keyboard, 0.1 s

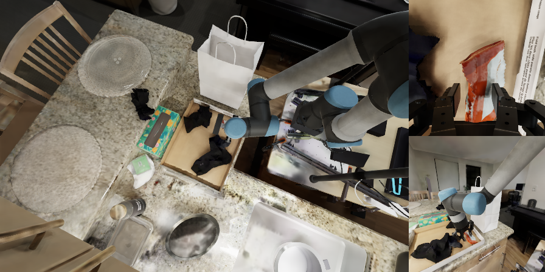R 133 894 286, 9 95 29, 28 -31 91, 37. Camera 827, 0 96 27, 100 0 0

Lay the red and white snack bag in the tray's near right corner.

> z23
